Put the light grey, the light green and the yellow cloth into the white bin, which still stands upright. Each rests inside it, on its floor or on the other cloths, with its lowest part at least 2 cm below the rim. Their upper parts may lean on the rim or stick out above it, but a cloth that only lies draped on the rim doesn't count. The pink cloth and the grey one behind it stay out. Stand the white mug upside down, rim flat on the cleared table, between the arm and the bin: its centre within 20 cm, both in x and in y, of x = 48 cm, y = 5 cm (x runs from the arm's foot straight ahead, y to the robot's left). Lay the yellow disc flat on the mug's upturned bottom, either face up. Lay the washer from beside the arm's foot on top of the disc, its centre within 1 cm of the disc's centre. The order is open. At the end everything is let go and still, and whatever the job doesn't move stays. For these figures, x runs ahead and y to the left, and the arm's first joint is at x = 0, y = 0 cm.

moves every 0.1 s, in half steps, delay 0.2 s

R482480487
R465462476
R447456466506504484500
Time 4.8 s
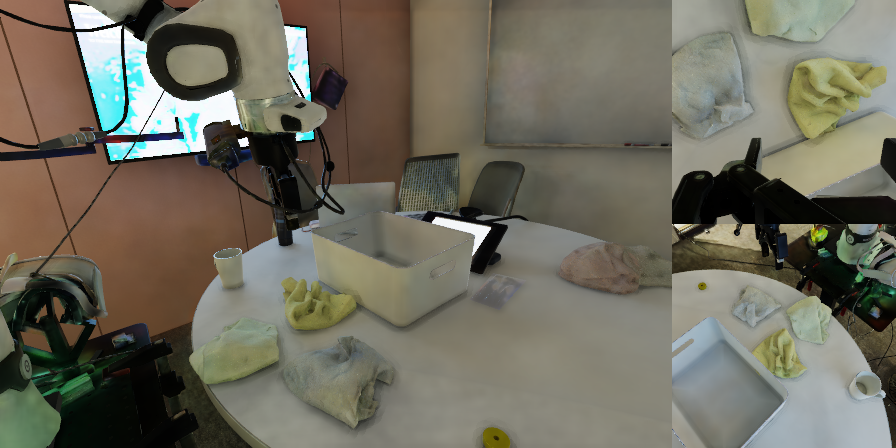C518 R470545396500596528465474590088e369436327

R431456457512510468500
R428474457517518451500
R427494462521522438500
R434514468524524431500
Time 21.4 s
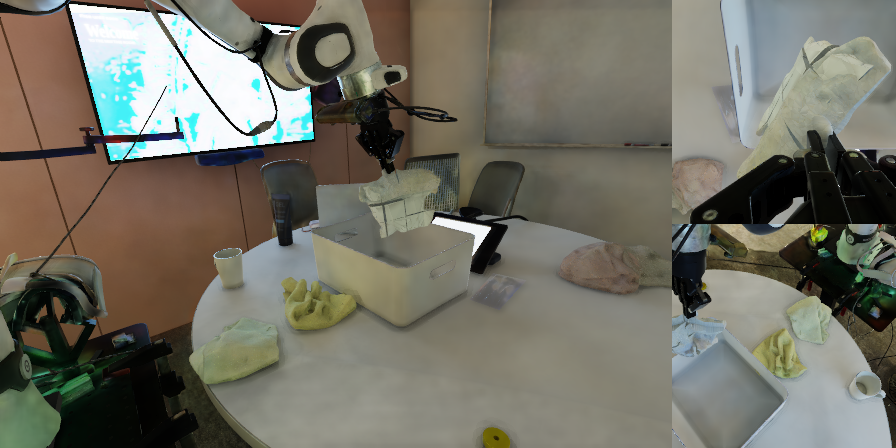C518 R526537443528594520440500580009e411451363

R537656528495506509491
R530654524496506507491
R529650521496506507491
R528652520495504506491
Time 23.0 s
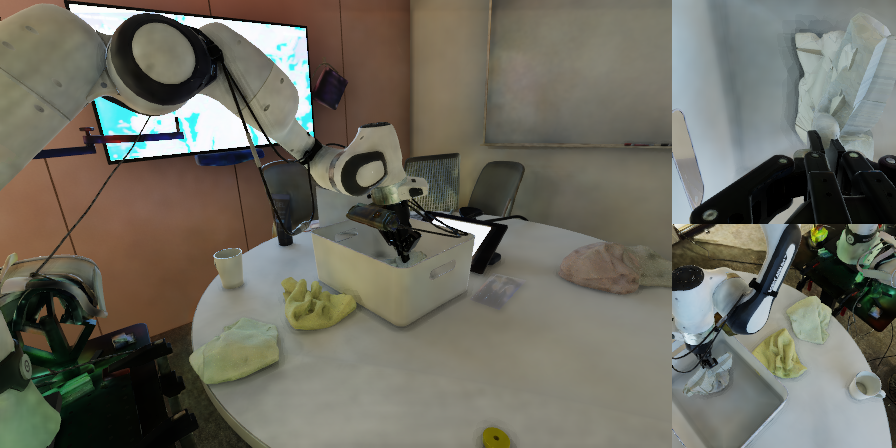C518 R535593449520597513442501581009e432482379

R493524505
R493524505
R495520506
R500510503
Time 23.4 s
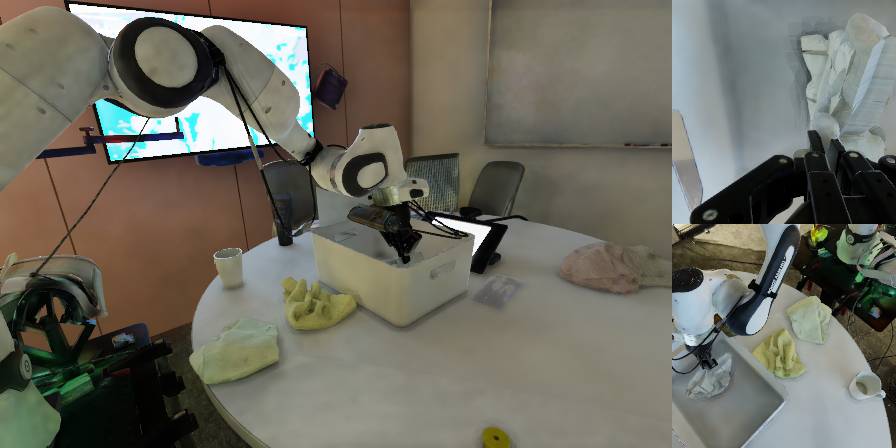C518 R534594449519597513442500582009e432483379

hold
hold
hold
hold
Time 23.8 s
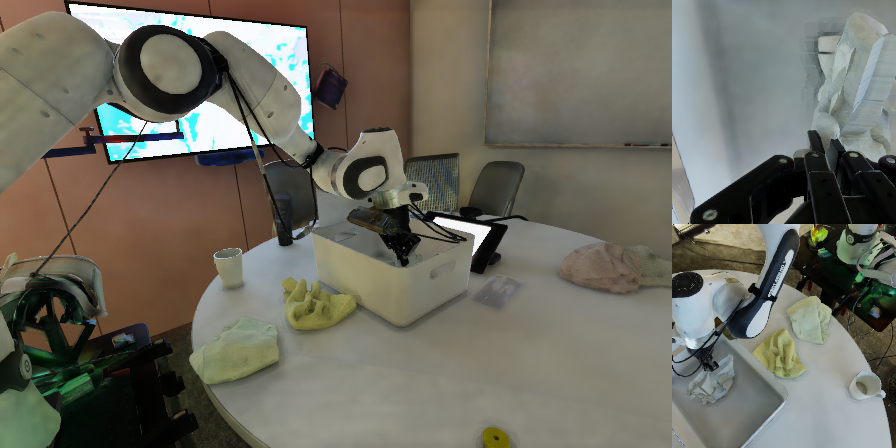C518 R534596449518598513443500582009e432484380

R500502497500500500540
R500502497500500500540
R500502497500498500540
R499502499500498500534
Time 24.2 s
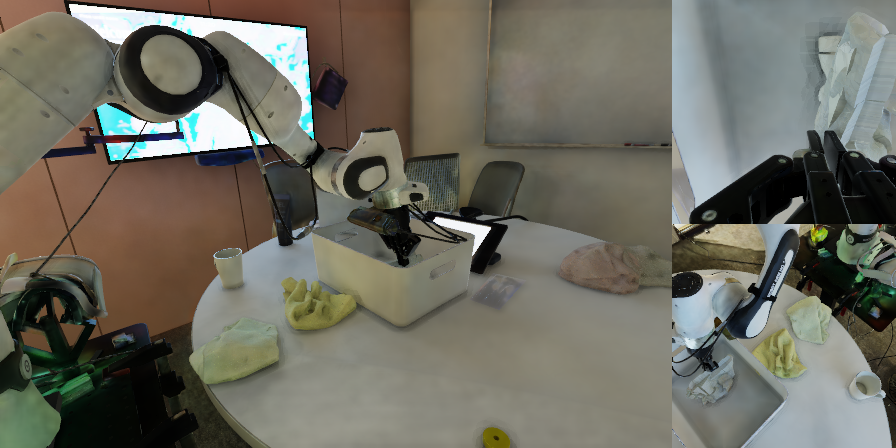C518 R534596449518598513443500582024e433484380

R497502500500498500525
R497500503499498499516
R499498501499498499507
R500494500
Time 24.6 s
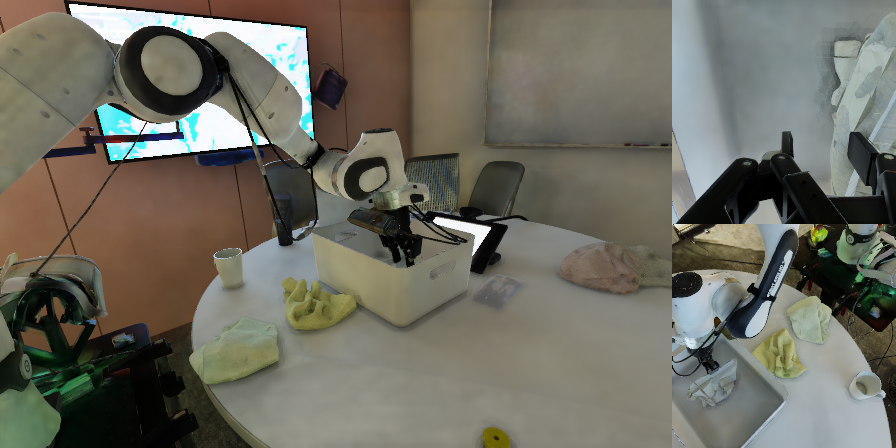C518 R534596449518598513443500582054e433484380

R501494499
R501494499
R501494499
R501494499
R501494499
R501494499
R497462495501500496500
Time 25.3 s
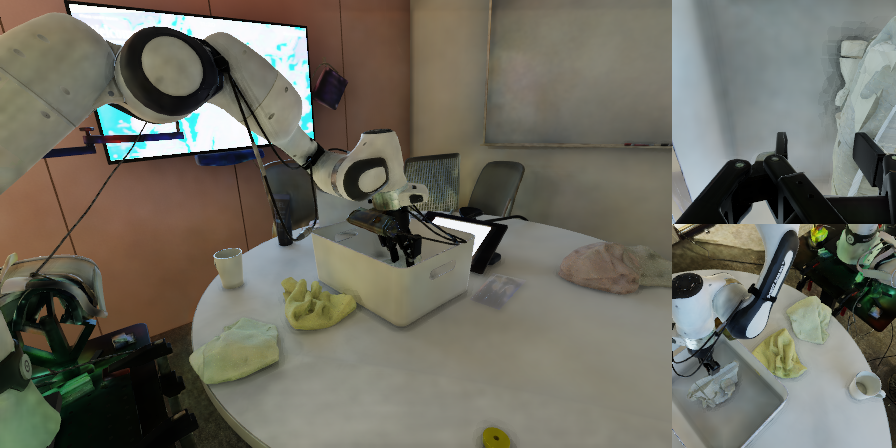C518 R534596450518598513443500582054e433484380

R494430489503500494500
R483382483505500491500
R472344475507500490500
R454324464507500490500
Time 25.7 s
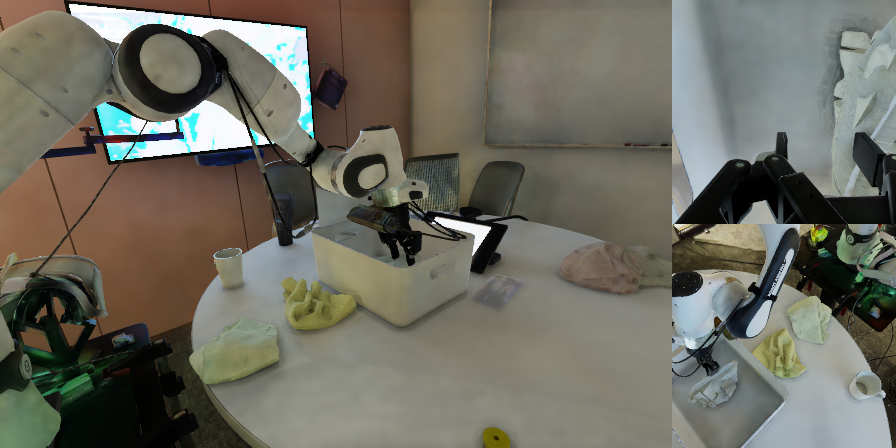C518 R535588451520597514443500582054e430479378

R442316456505500491500
R403352437501498496490
R368392420497498500490
R336448404493496507492
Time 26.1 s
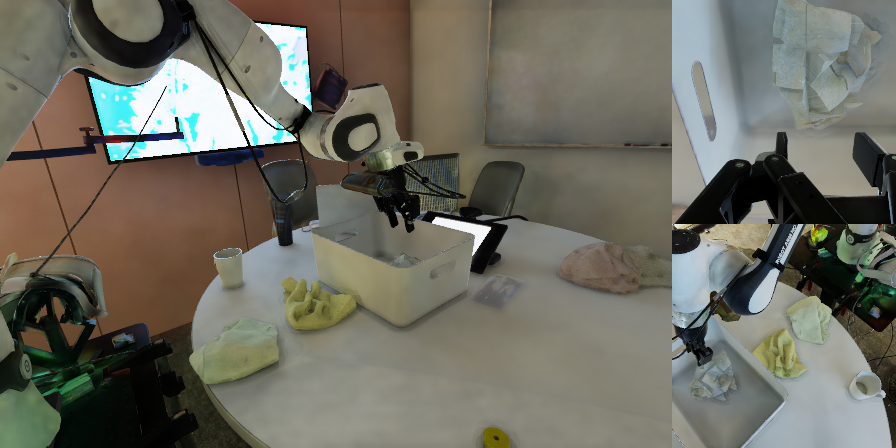C518 R532565449526595518442500582052e423466373

R319486397492496509500
R311506393492496512500
R313512394492496509500
R314510396492498509500
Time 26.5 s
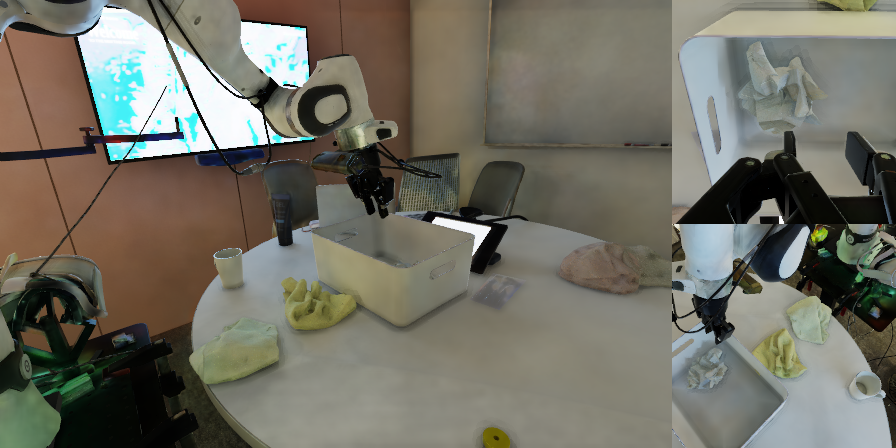C518 R511560439520597515439501579044e410451364

R317504398493498507500
R320510401496500507500
R323516404496500507500
R331536407496500507500
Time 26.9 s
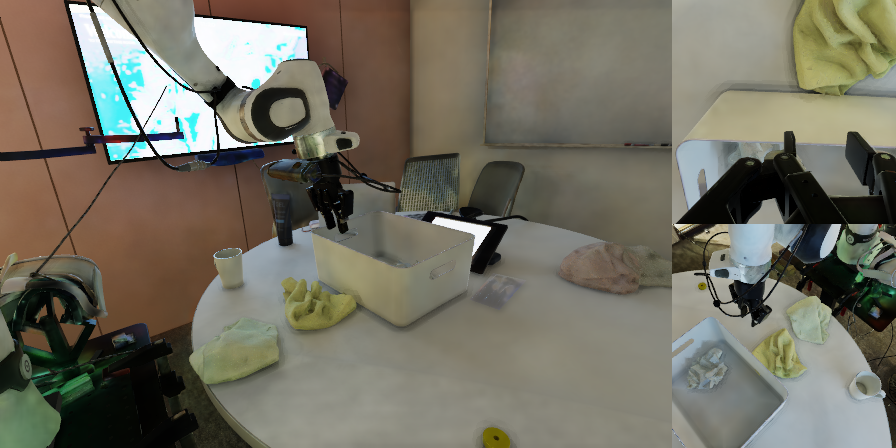C518 R484564425513599509436501577044e397442354

R337552416496498507500
R348572423496498507500
R357588429495498506500
R366598434495498506500
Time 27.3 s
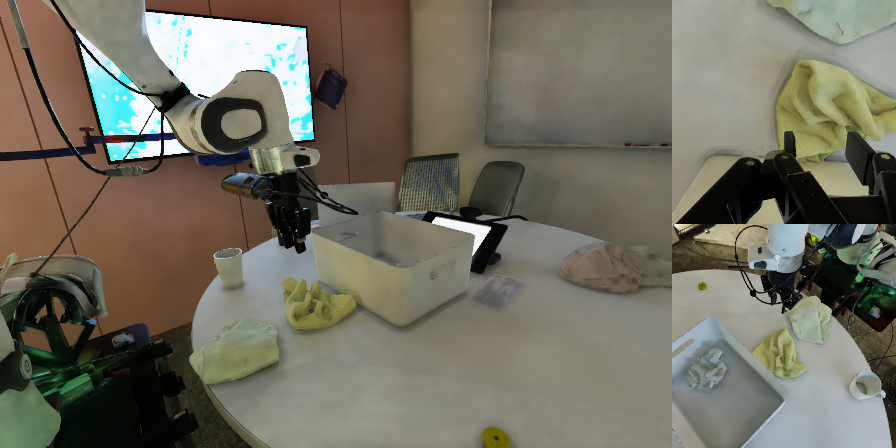C518 R464572415507600506434501575044e389439347

R370602438495500506500
R387608447496500504500
R401614455496500504500
R436610472
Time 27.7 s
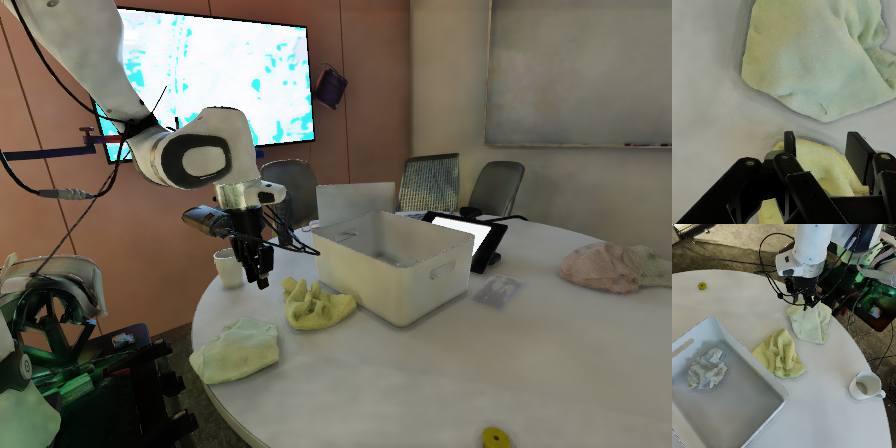C518 R443589405502600501431501572044e389439349

R467604486
R489572498503506500500
R499544501503508500500
R503518505503508500500
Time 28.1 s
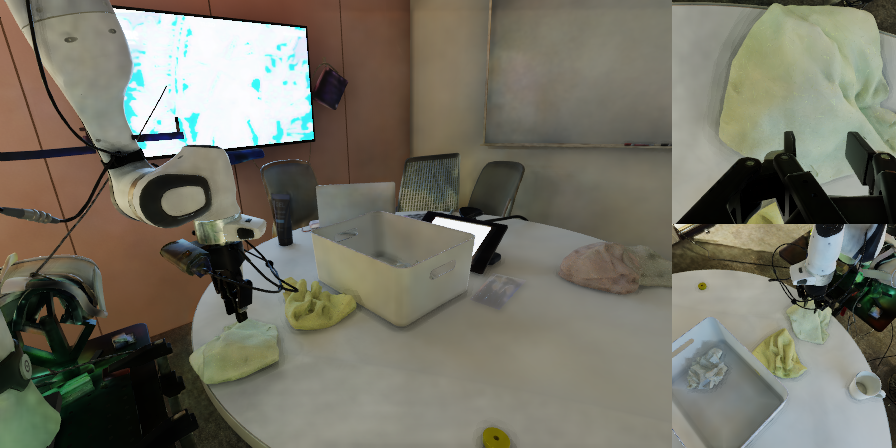C518 R436603402501600499429501571044e394441356

R506502508503508500500
R508496509504508498500
R505496507504508498500
R502498504503506500500
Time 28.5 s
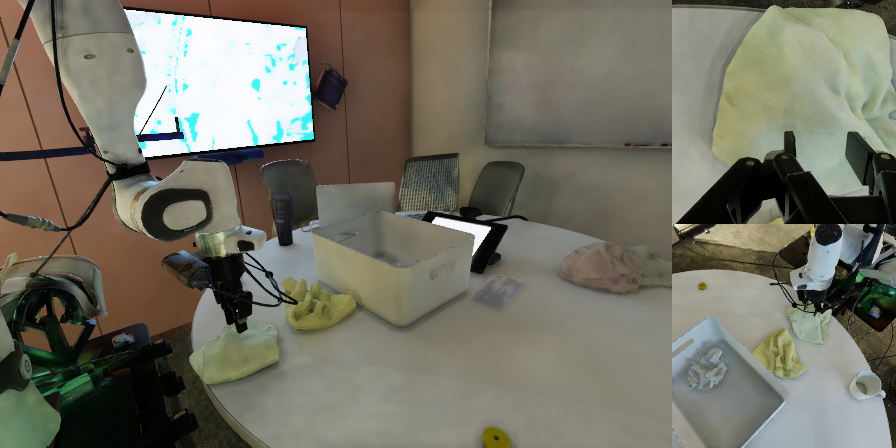C518 R436604402501600500430501572044e396443359

hold
hold
hold
hold
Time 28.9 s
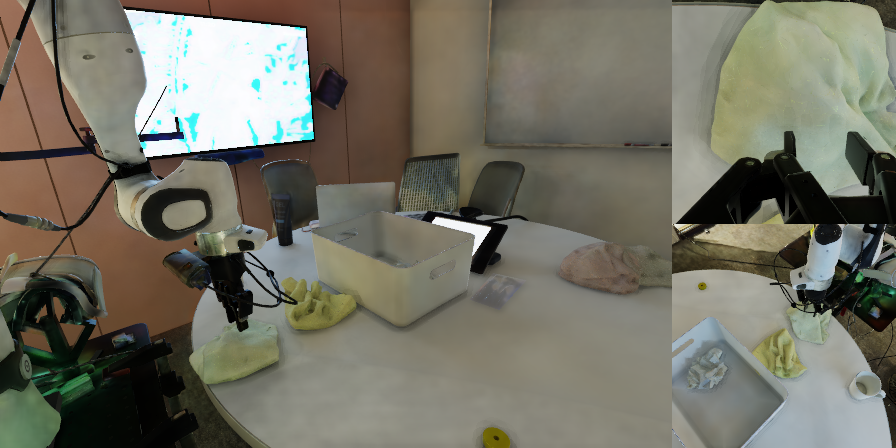C518 R436604403501600500432500573044e396443359

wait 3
R500504497
R501510496
R503516494
R504522493
R504526493
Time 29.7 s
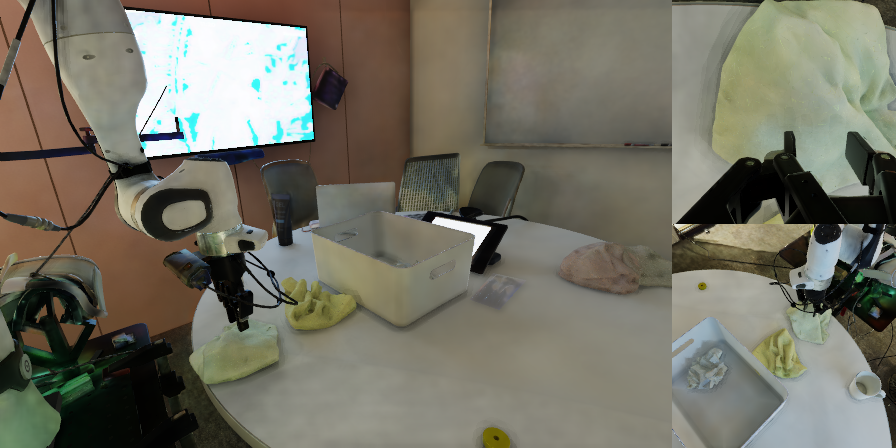C518 R437605402501600501432500574044e397443359

R504522493
R504522496
R504522498
R504524501
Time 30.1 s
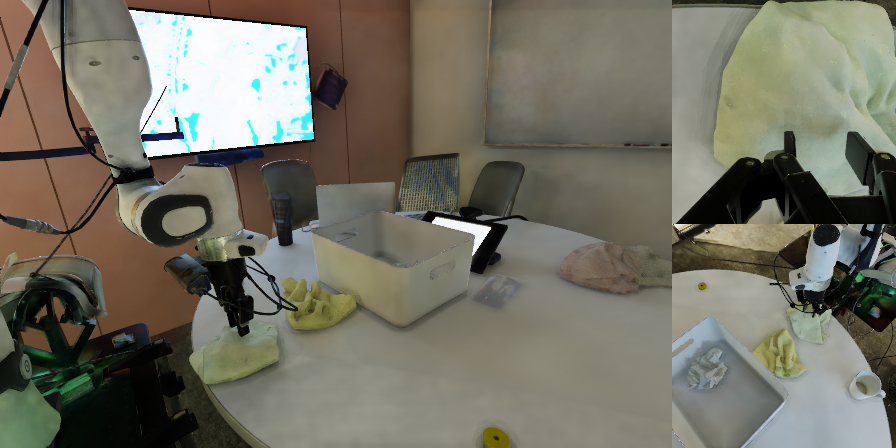C518 R437607401501600501433500574044e399445361

R504526501
R504528501
R504528501
R507528501
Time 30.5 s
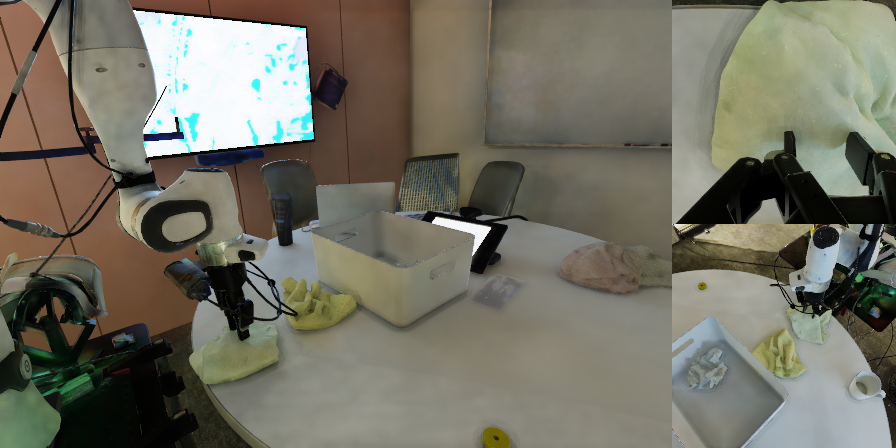C518 R437609401501600501433500574044e400446362

R500500500500500500500
R500500500
hold
hold
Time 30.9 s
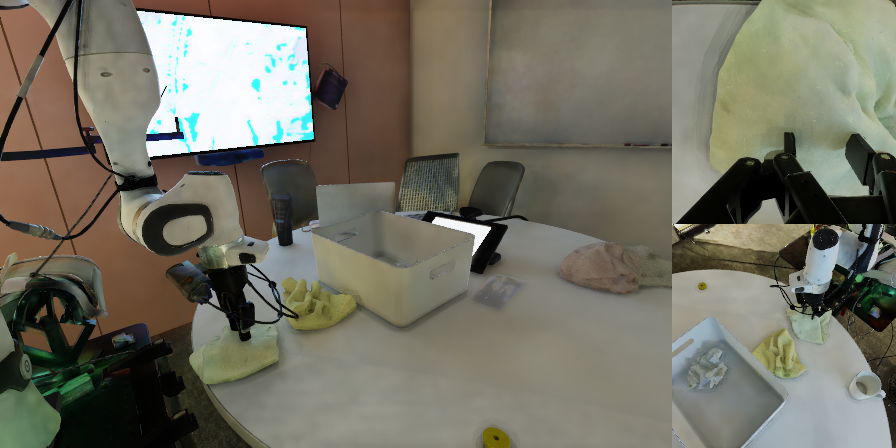C518 R437610402502600502434500575044e401447364

R499508499
R499514499
R499520499
R499526499
R499530499500498500460
R499534499499498501460
R497534497499496501460
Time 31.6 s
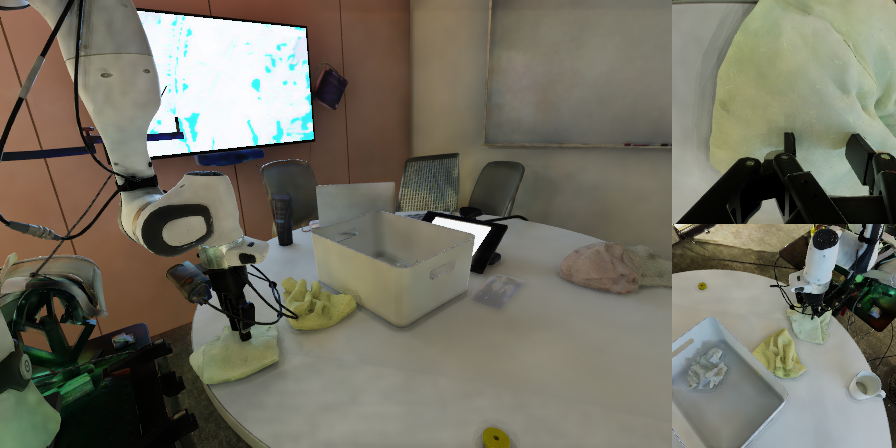C518 R438611402503600503435500576037e402447364

R494532495497496503469
R495530493497496503478
R498528487495498503488
R499528486495498503491
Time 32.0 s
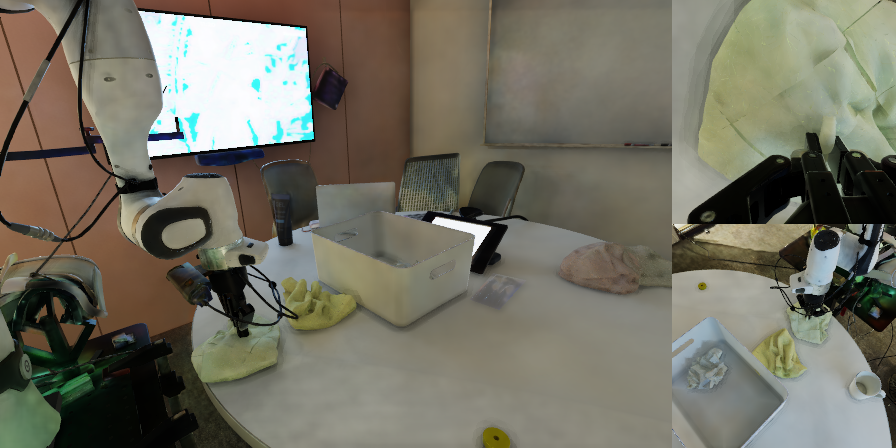C518 R437611404503600504434499575009e402448365

R499528486495498503491
R499528486495498503491
R499528486495498503491
R499528486495498503491
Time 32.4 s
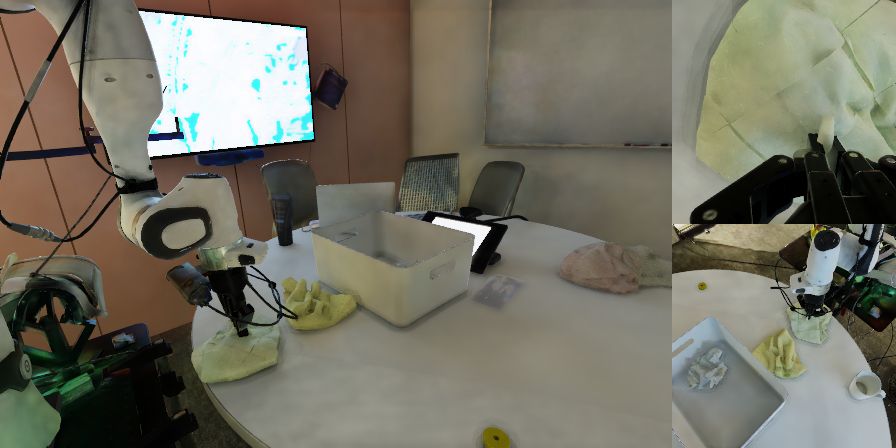C518 R437611404503600504434499575009e402448365

R499528486495498503491
R499528486495498503491
R498490485495498503491
R498454485495498503491
R496408483495498503491
R496364486
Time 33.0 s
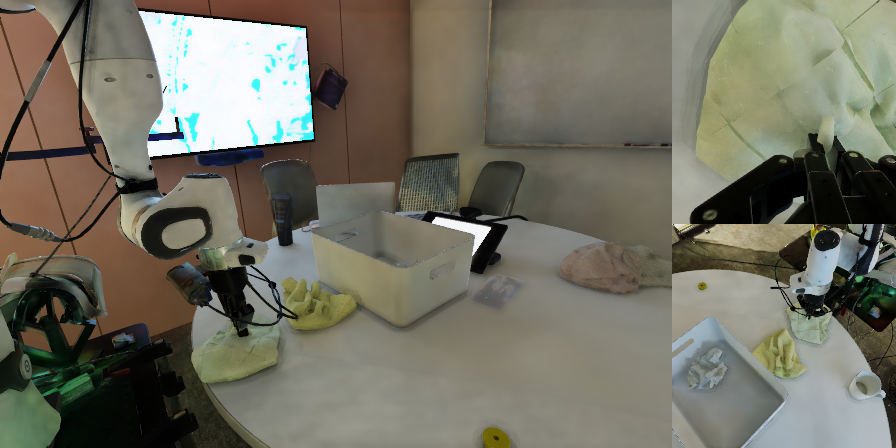C518 R437611403503600503434500575009e400446362

R494332492
R491316492
R501312499501498496491
R510314507504498493491
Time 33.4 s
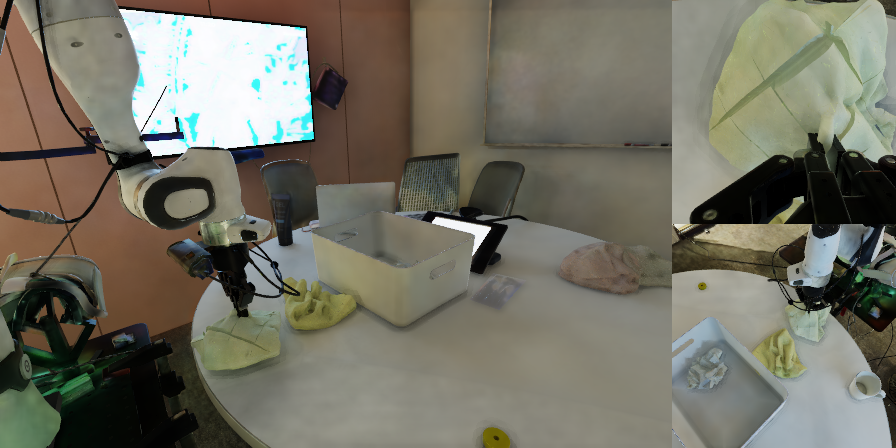C518 R439590405501600502434499575009e387439348

R531320522507498490491
R547326537507498490491
R562332548505500488491
R571338553505500488491
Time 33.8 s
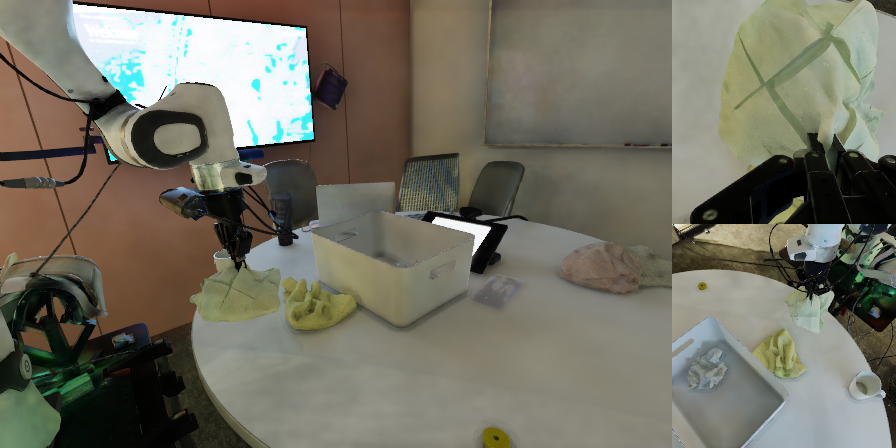C518 R443567409505600507434498575009e375436333

R581352562504500487491
R592362569504500487491
R607390582502500489491
R621416595502502489491
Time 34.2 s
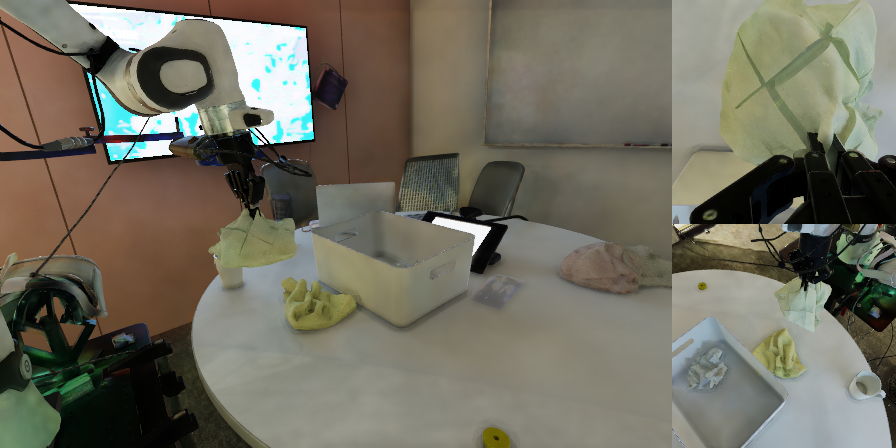C518 R453543420511598514433497575009e372436329

R636452609499502489491
R647480621498502490491
R654498627498500490491
R661504636499500489491
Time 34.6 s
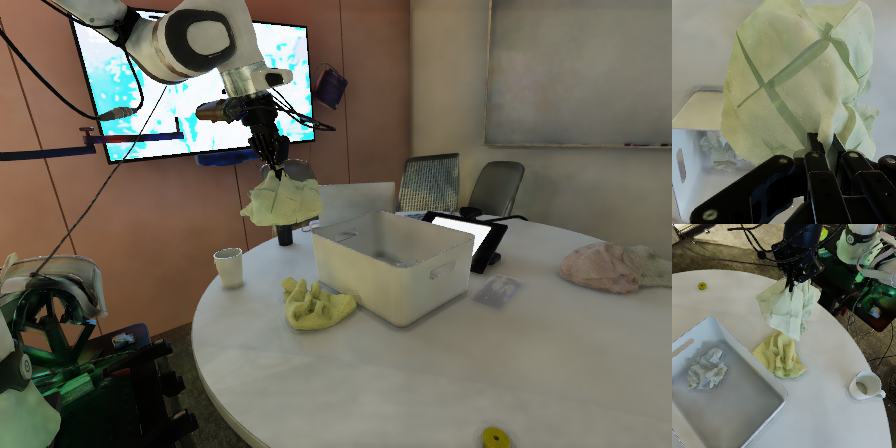C518 R467530435517597520434497575009e378437337

R664502638501500487491
R665498640504500487491
R662508637504500487491
R661520636504500487491
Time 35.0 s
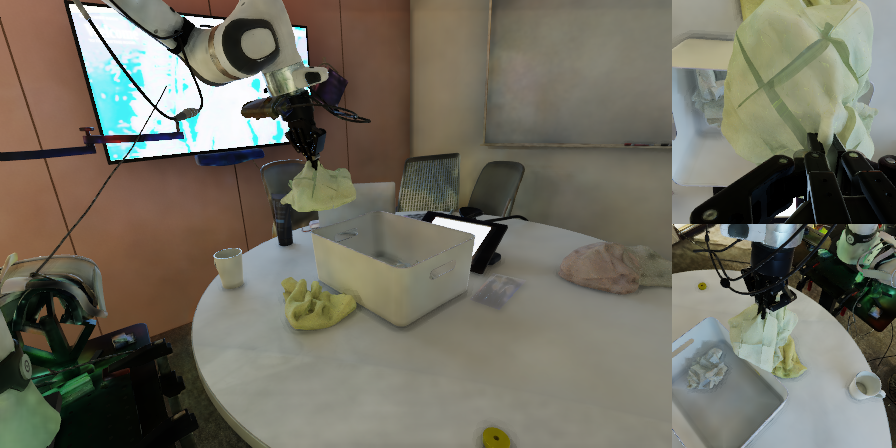C518 R489529456523595523434498575009e394442355

R634564612500498492491
R610604590
R577638561493498499491
R556654539493498502491
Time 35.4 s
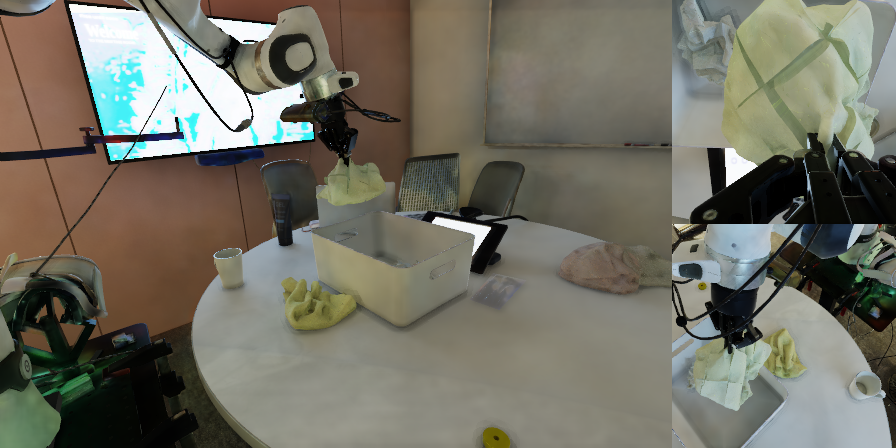C518 R504535469525594524435498576009e406451368

R541656526492498503491
R534652519493498505491
R528650517493496505491
R528650517493496505491
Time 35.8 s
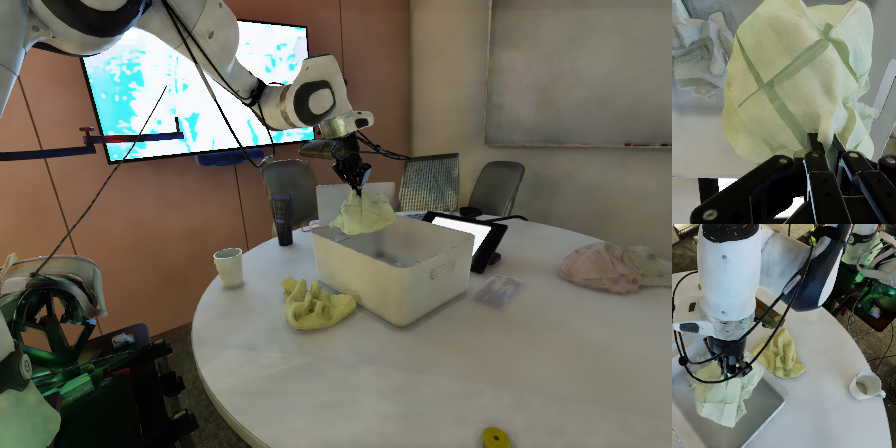C518 R509559473522595520435499576009e415462377

R527648518493496505491
R527648518493494505491
R525626520495494503491
R524606519496494502491
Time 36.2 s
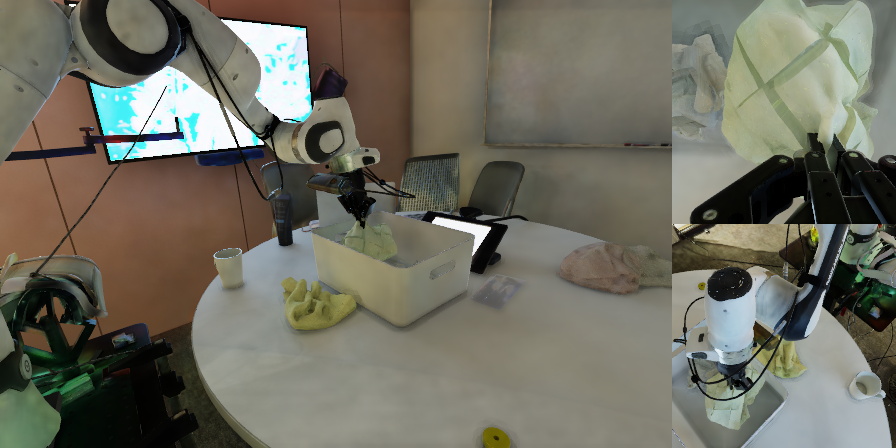C518 R510584473518597516436499577009e421474384

R522564517497494500491
R519532515499494499491
R516508512500494497491
R513500509500494497491
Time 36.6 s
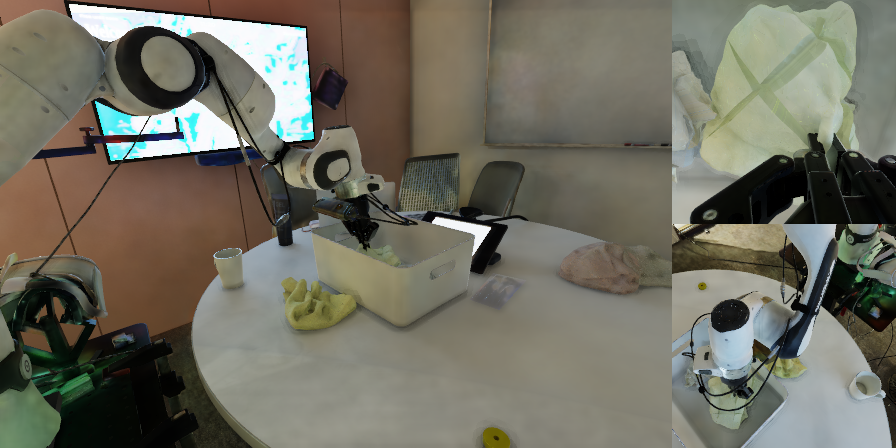C518 R511595474517597515436500577009e424482387

R509500505499494499491
R507504504499494499491
R504506501
R503506500
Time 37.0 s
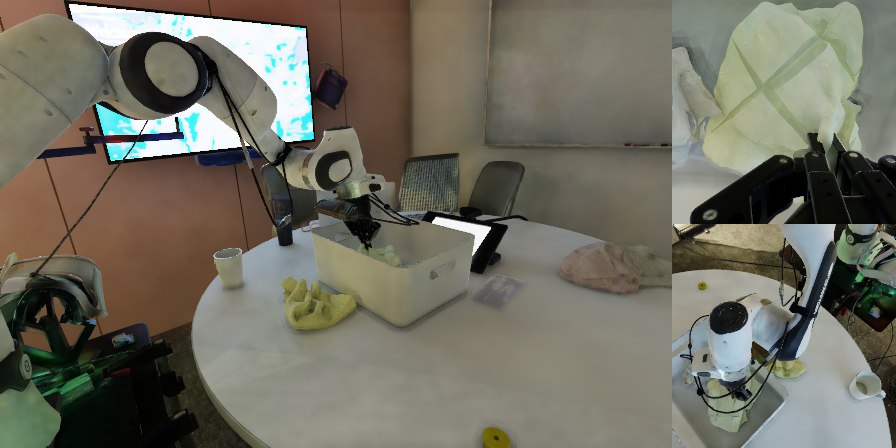C518 R512594475518597516435500576009e425483388

R501504499
hold
hold
hold
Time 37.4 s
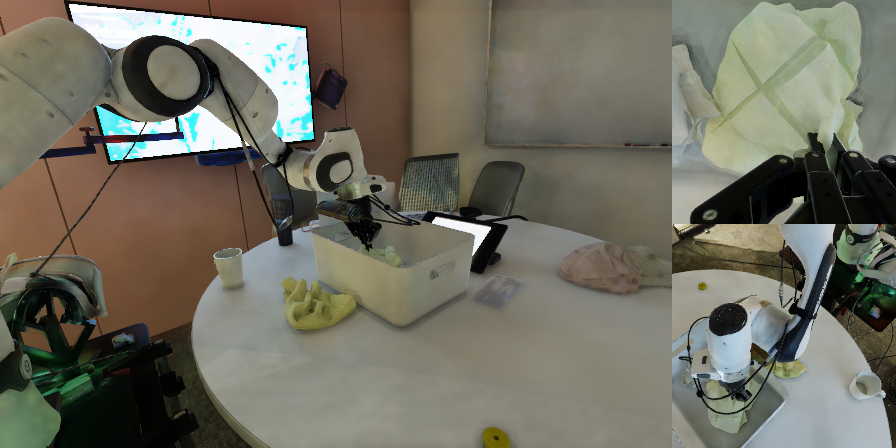C518 R513595476518597516434500575009e425484388

hold
hold
hold
hold
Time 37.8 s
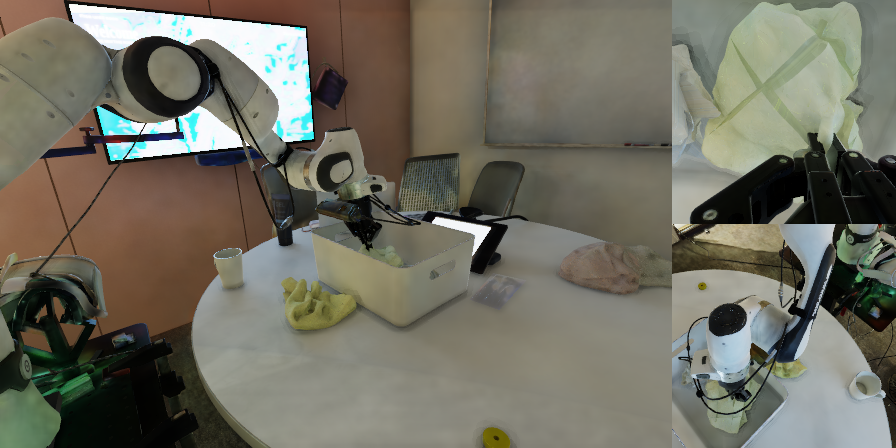C518 R513595475518597515434500575009e425484388

hold
R499500499500500500540
R497500500500500500540
R497500500500500500540
R497500500500500500534
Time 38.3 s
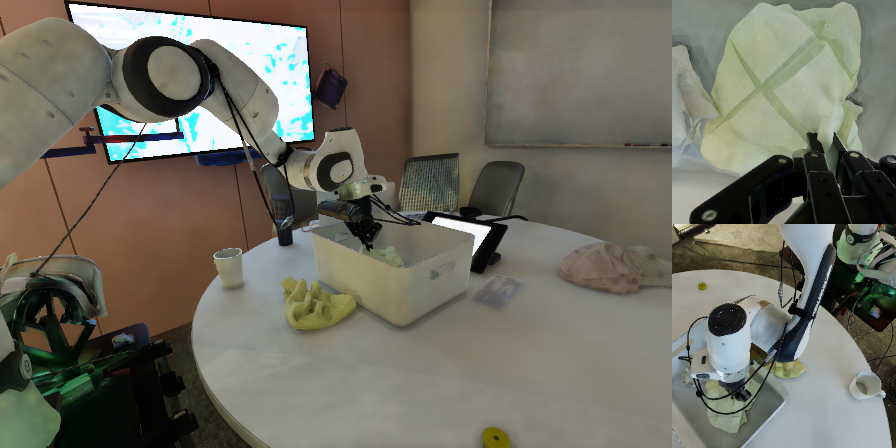C518 R513595475517597515434500575024e425484388

R499500499500500500525
R499500499500500500516
R499500499500500500507
R497500500
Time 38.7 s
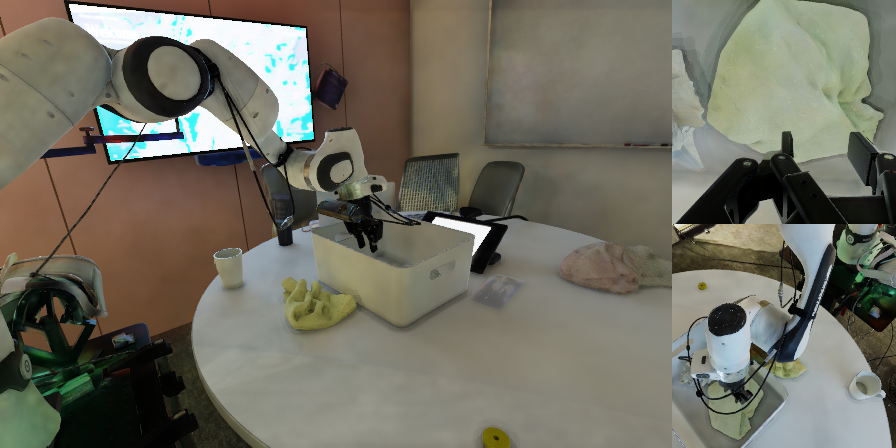C518 R513595475517597515434500575054e425484388

R497500500
R497500500
R499500499
hold
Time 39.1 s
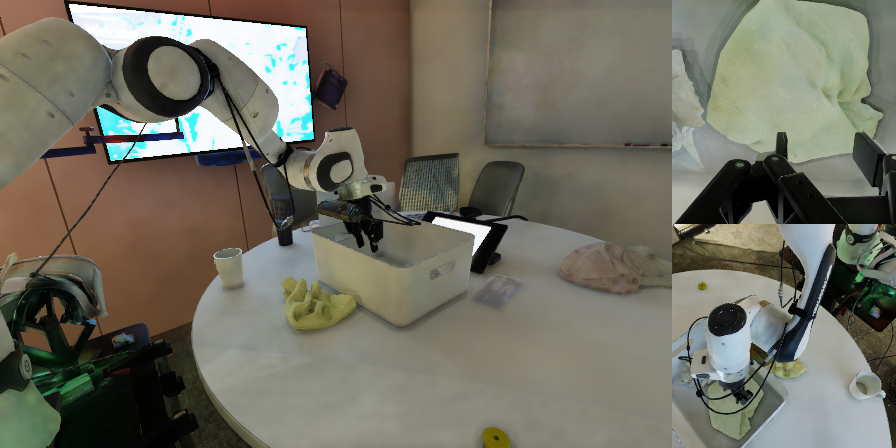C518 R513595475517597515434500575054e425483388

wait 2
R494468495
R488436492503500497500
R479390487505500494500
R468352479507502493500
R454332467508502491500
R445328456508502491500
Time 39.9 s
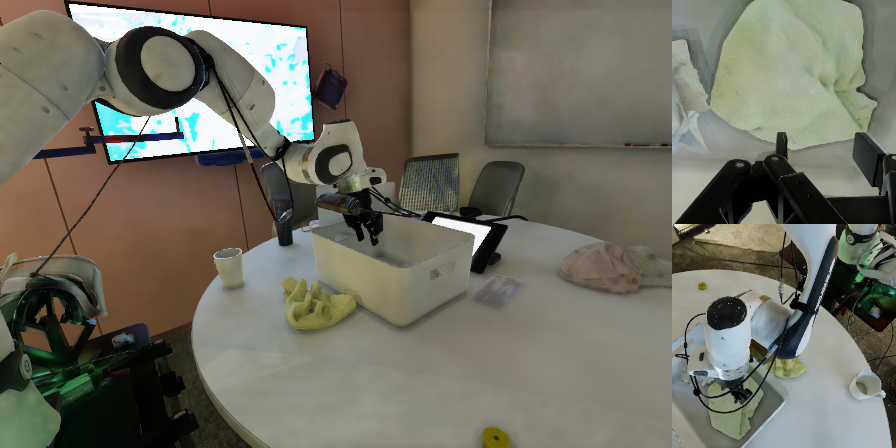C518 R513584476520596517434500575054e422477385

R418368424505504494490
R396410394503504497490
R379464371499506501492
R372498358497506503500
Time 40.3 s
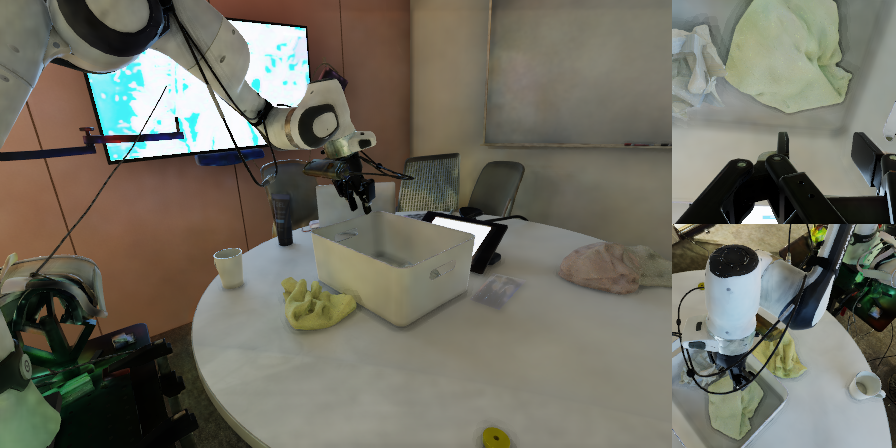C518 R506562470523595520434500575044e413461377

R372524356497506503500
R375536358497506503500
R401566377497506503500
R428594398496506502500
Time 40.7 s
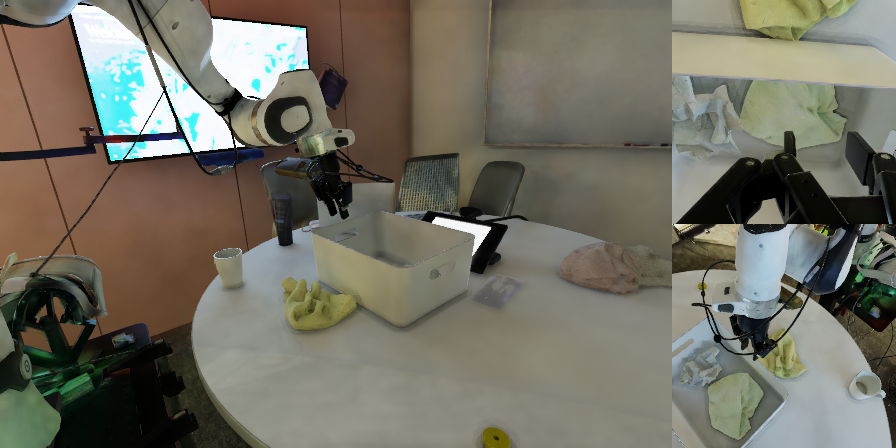C518 R488566449519597517435499576044e403449366

R471622434
R505642464497504500500
R529648491
R544654507500502500500
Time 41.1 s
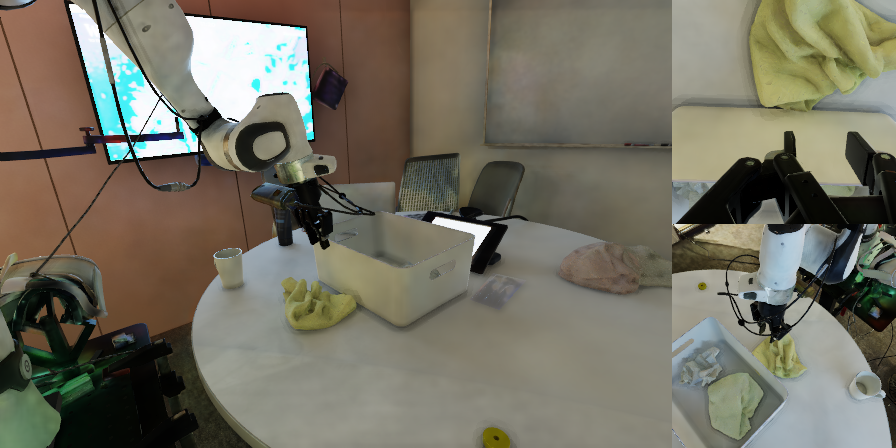C518 R481580437517598514437500577044e403448365

R545636524
R543616536
R535572539
R525538538507498498500
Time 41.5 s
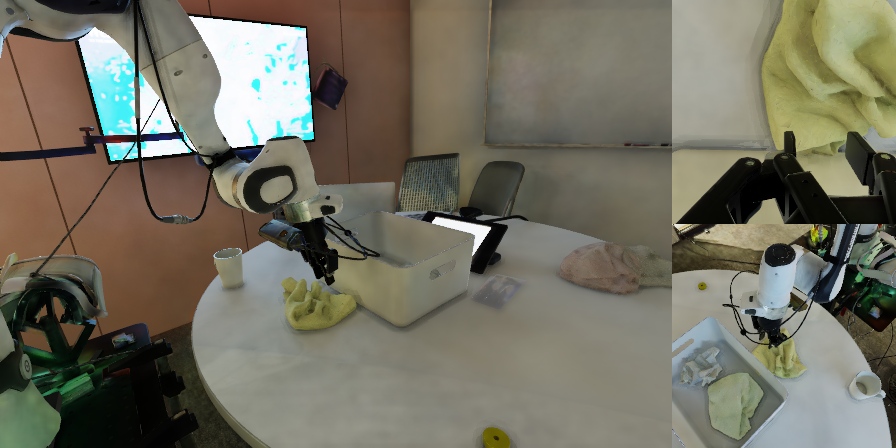C518 R484603434516598511438502579044e411457373

R520512534507498498500
R516498530507498498500
R514494526507498498500
R511498523
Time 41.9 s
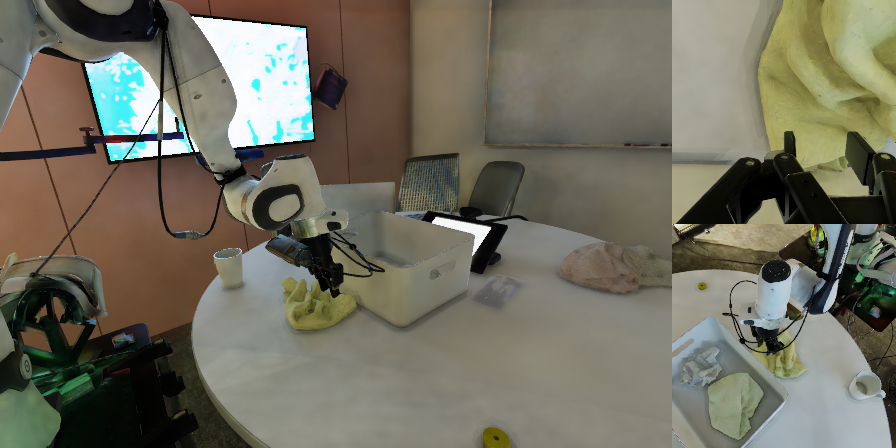C518 R486606436516598511438501578044e415461376

R509500516
R508504509
R503506505
R500506503
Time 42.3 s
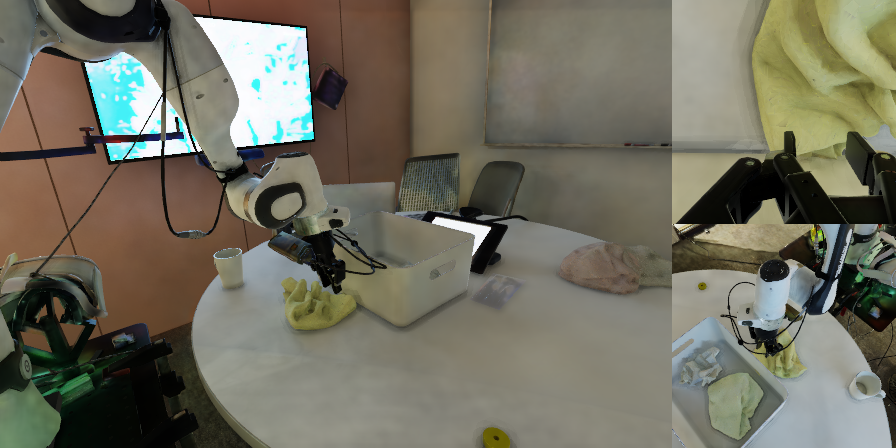C518 R487605438517598514437500578044e416462376

hold
hold
hold
hold
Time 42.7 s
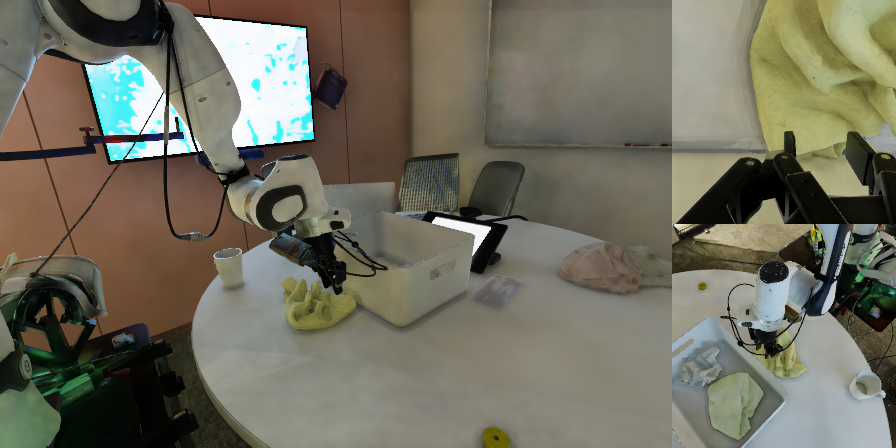C518 R487606439517598514437499578044e417463376

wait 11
R501502499
R503508497
R503514497
R505520497
R507526495
R510530495
R511532497
R513532498
R513532501
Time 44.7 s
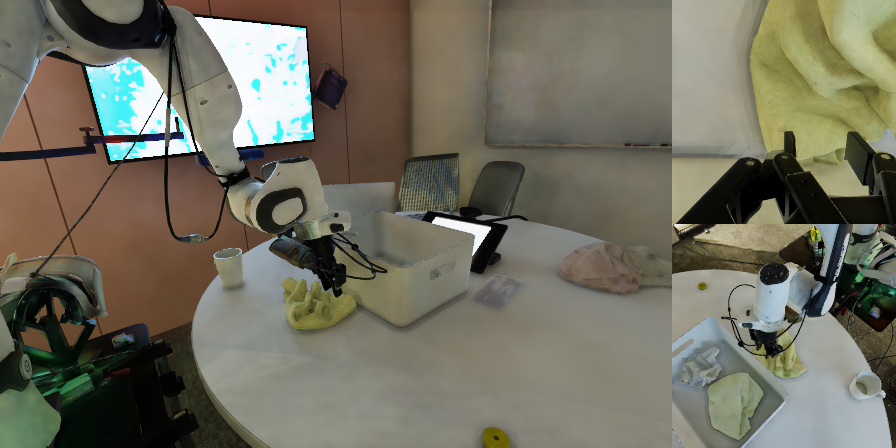C518 R487608438516598514437500578044e417464377

R513532504
R512532505
R512532505
R510532507
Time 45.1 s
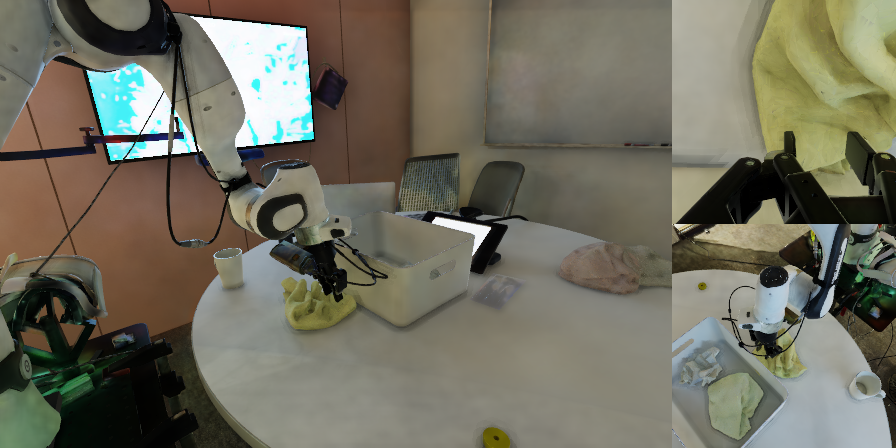C518 R487611438517598513438500578044e418465378

R509532505
R509532505
R509532505
R507532504
